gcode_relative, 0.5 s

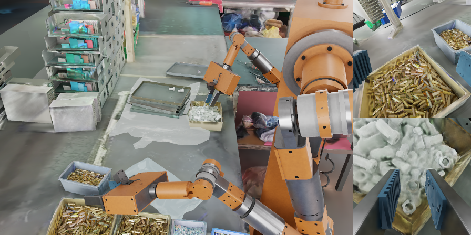R 358 -292 61, 28 33 -90, 78 -63 1, 25. L 464 394 144, 93 1 -36, -11 -94 -32, 88. Camera 75 867 760, 30 -78 -55, -94 -35 0

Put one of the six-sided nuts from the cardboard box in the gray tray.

T1 G91 G1 X1.4 Y-1.2 Z-6.8 A0.0 B0.0 C0.0 S24.0
